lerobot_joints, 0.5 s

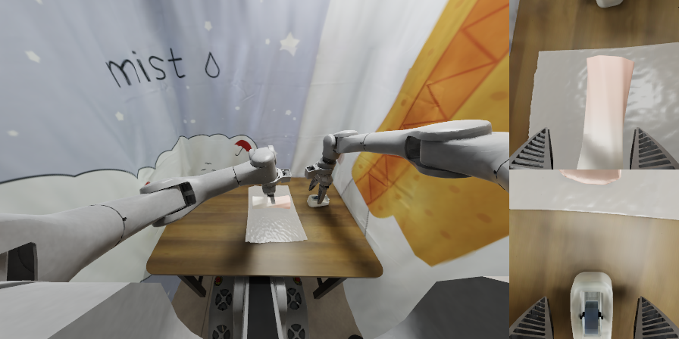R joints 11 -42 -111 -60 13 -9 65, 432 -328 70, -3 0 -100, 99 13 -3, 95. L joints 21 14 71 -98 29 76 -64, 399 -73 120, 33 -19 -93, -94 -10 -31, 89. Base. Camera -110 25 696, 78 -1 -63, -1 -100 0
{"right_j1.pos": 11.2, "right_j2.pos": -41.9, "right_j3.pos": -110.8, "right_j4.pos": -59.8, "right_j5.pos": 12.8, "right_j6.pos": -8.8, "right_j7.pos": 64.9, "right_grip.pos": 79, "left_j1.pos": 21.0, "left_j2.pos": 13.8, "left_j3.pos": 71.3, "left_j4.pos": -97.6, "left_j5.pos": 29.3, "left_j6.pos": 75.8, "left_j7.pos": -64.4, "left_grip.pos": 74, "forward.pos": 0.0, "left.pos": 0.0, "turn_left.pos": 0.0}

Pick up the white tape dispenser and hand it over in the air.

{"right_j1.pos": 7.7, "right_j2.pos": -37.5, "right_j3.pos": -113.6, "right_j4.pos": -51.9, "right_j5.pos": 15.0, "right_j6.pos": -5.2, "right_j7.pos": 60.9, "right_grip.pos": 36, "left_j1.pos": 21.0, "left_j2.pos": 13.8, "left_j3.pos": 71.3, "left_j4.pos": -97.6, "left_j5.pos": 29.3, "left_j6.pos": 75.8, "left_j7.pos": -64.4, "left_grip.pos": 75, "forward.pos": 0.0, "left.pos": 0.0, "turn_left.pos": 0.0}
